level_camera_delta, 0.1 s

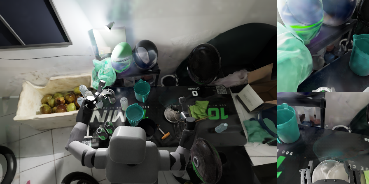R 318 1205 548, -17 58 79, 98 -1 22, 70. L -249 1247 703, 41 58 71, 86 0 -50, 36. Camera 1448, 0 87 48, 100 0 0

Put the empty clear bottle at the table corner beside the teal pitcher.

L499497500500500500464
